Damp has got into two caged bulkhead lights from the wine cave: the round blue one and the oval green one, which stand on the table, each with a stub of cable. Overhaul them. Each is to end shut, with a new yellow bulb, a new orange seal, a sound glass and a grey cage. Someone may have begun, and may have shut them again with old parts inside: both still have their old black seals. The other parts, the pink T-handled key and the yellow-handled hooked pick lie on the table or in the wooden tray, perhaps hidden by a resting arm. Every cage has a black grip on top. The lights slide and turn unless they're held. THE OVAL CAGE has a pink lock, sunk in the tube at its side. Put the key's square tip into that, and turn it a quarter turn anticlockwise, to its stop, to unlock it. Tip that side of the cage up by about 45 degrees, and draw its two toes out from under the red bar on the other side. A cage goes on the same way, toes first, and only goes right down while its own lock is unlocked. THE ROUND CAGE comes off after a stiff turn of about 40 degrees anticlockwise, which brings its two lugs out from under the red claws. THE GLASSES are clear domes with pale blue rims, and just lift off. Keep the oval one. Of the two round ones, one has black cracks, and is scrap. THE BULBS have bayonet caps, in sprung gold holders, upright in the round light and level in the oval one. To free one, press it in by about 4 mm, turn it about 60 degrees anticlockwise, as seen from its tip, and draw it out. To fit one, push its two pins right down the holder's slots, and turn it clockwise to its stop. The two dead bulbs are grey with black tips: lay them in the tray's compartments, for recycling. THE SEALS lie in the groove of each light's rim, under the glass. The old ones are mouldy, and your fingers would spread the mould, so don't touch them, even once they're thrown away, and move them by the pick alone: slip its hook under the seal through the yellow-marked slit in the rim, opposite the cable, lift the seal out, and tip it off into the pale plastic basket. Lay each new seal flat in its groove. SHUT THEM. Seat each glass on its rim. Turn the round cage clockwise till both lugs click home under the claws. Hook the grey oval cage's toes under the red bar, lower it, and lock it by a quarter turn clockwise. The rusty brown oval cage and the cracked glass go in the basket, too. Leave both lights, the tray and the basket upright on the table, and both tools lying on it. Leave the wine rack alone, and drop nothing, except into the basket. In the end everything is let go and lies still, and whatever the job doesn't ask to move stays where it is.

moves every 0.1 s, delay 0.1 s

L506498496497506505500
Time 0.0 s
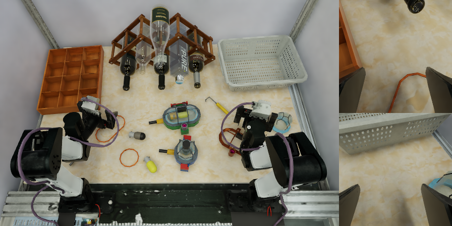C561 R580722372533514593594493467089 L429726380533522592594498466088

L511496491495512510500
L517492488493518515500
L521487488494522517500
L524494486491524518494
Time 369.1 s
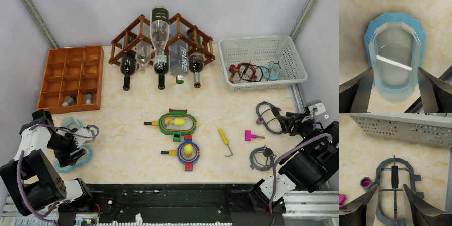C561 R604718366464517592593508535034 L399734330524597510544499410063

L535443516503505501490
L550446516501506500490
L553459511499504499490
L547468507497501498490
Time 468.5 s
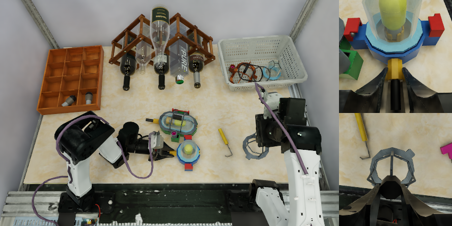C561 R571697333491585552599500516028 L499738333597522496496501400020

R462482495497478499490 L499505500498499502490
R463485496498478499490 L499505500498499502490
R462489498499477499490 L499505501498499502490
R463491500500477499490 L498505501498498502490
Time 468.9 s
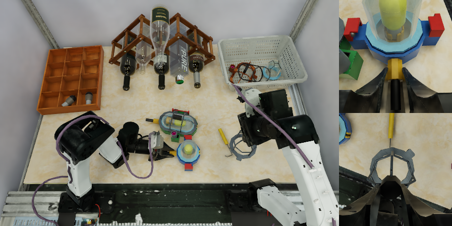C561 R557692332478586545590501543028 L499738333597522496496501400020

R463493502501477499490 L499505501498498502490
R462493503502477499490 L499505500498499502490
R460492506503476500490 L498505501498499502490
R458491508504474501490 L499505501498499502490
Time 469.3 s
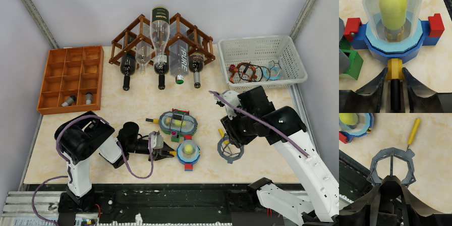C561 R545692330469588535577502563028 L499738333597522496496501400020

R457490510505473502490 L499505500498499502490
R455490510505472503490 L499505500498499502490
R453490508505471503490 L499505500498499502490
R451489507505470504490 L499505501498499502490
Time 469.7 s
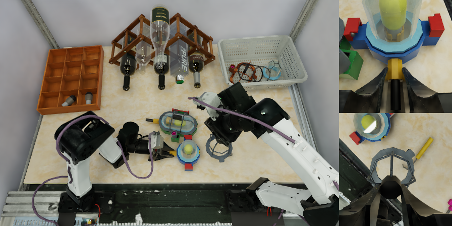C561 R534692332463589526560501580028 L499738333597522496496501400020

R451489506504469504490 L499505500498499502490
R453490506504470505490 L499505501498499502490
R464490505504477505490 L499505501498499502490
R468493503503479505490 L499505501498499502490
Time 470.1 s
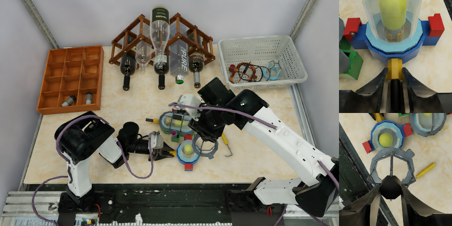C561 R522692333458589516538501593028 L499738333597522496496501400020

R471493501503481505490 L499505500498499502490
R471494501503481505490 L499505500498499502490
R475495501502484504490 L499505500498499502490
R482498501502488504490 L498505501498499502490
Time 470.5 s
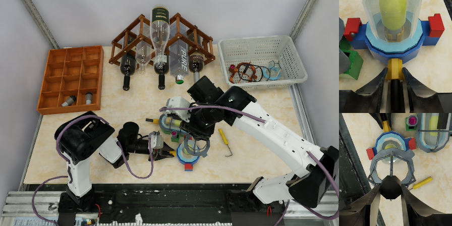C561 R515693334455589510523501597028 L499738333597522496496501400020

R486499501502491505490 L499505501498499502490
R489501500502493505490 L499505501498499502490
R490504499502494504490 L499505500498499502490
R492508497501494503490 L499505500498499502490
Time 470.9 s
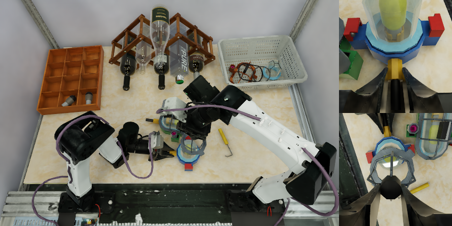C561 R513693335454588509519500598028 L499738333597522496496501400020

R493509497500495503490 L499505500498499502490
R494506497500495503490 L499505500498499502490
R494502498501495504490 L498505501498499502490
R494500497501495504490 L499505501498499502490
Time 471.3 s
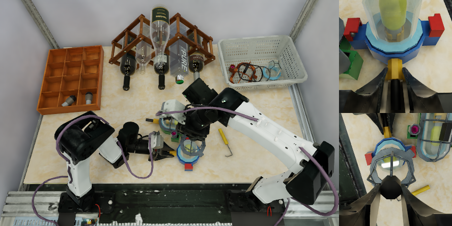C561 R512696335454588508518500598028 L499738333597522496496501400020

R495499497501496503490 L499505501498499502490
R495498497500496503490 L499505500498499502490
R496498496500496503490 L499505500498499502490
R496498496500496503490 L499505500498499502490
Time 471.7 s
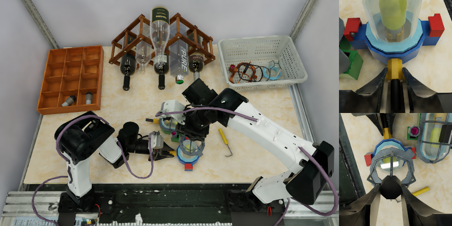C561 R512697335453588508517500599028 L499738333597522496496501400020

R497498497500497502490 L499505500498499502490
R499498498 L499505501498499502490
R499498499 L499505501498499502490
R500498499 L499505501498499502490
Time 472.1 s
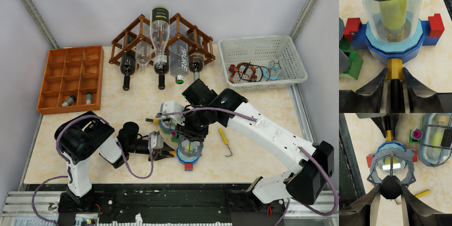C561 R511697334452587506514500599028 L499738333597522496496501400020

L499505500498499502490
L499505500498499502490
L499505501498499502490
L499505501498499502490
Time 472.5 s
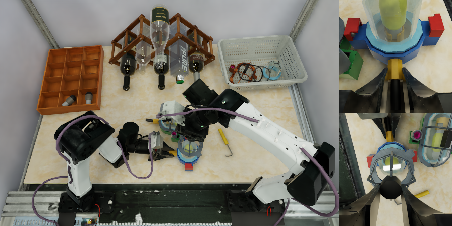C561 R511696334451587507513500599028 L499738333597522496496501400020

L499505501498499502490
R499504501500499499490 L499505500498499502490
R497508501499498499490 L499505500498499502490
R495511501499497498490 L499505501498499502490
R493515501498496497490 L498505501498499502490
R493520501498496497490 L499505501498499502490
R494524501498497497490 L499505500498499502490
R496528501498498498490 L499505500498499502490
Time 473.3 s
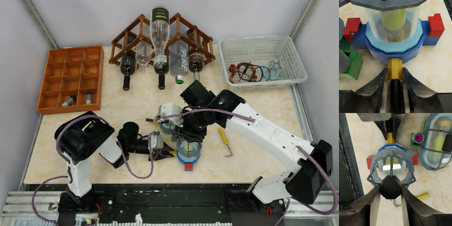C561 R510699334452587505510500599028 L499738333597522496496501400020

R497528502 L499505500498499502490
R496527503 L499505500498499502490
R497525502 L499505500498499502490
R497521503 L498505501498499502490
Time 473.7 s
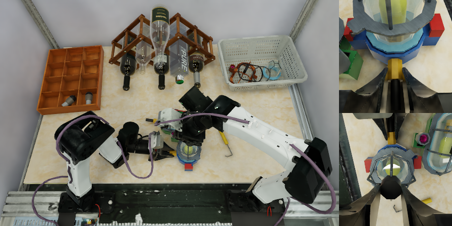C561 R509706334452588504509501600028 L499738333597522496496501400020

R498518503 L499505501498499502490
R498516503 L499505500498499502490
R498516502 L499505500498499502490
R498513502 L499505500498499502490
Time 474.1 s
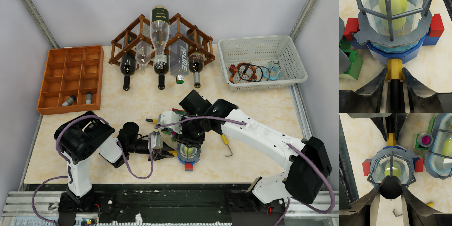C561 R509710334452588504509500600028 L499738333597522496496501400020

R499513502 L499505501498499502490
R499513502 L499505501498499502490
R499513502 L499505501498499502490
R499511502 L499505500498499502490
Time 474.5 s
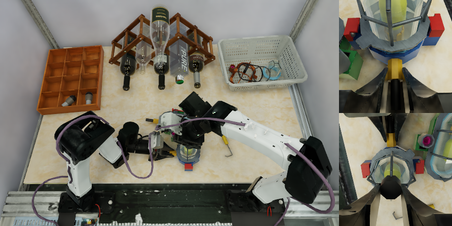C561 R509712334452588504509500600028 L499738333597522496496501400020

R499508502 L499505500498499502490
R499507502 L499505500498499502490
R499507502 L499505501498499502490
R499507502 L499505501498499502490
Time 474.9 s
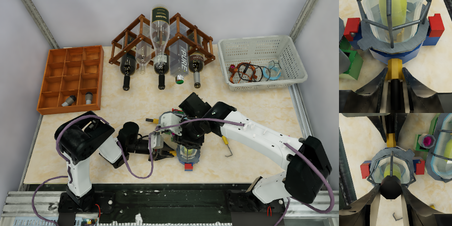C561 R509713334452588504509500600028 L499738333597522496496501400020

R499504501 L499505501498499502490
R499501501 L499505500498499502490
L499505500498499502490
L499505500498499502490
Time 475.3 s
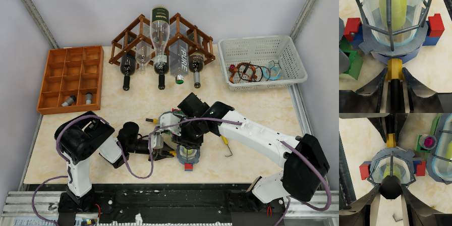C561 R509714334453588503508501600028 L499738333597522496496501400020

R502502501500506500490 L499505501498499502490
R503503502500513501490 L498505501498499502490
R504503502500519501490 L498505501498499502490
R504503503500525501490 L499505500498499502490
R504502505500528500490 L499505500498499502490
R504502504499529499490 L499505500498499502490
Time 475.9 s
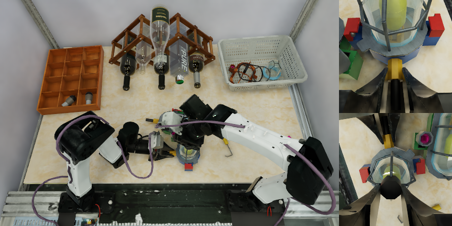C561 R509714334451587509520501598028 L499738333597522496496501400020

R504502504499530499490 L499505500498499502490
R505503504499530499490 L499505500498499502490
R505502504499531499490 L499505500498499502490
R505503504499532499490 L499505501498499502490
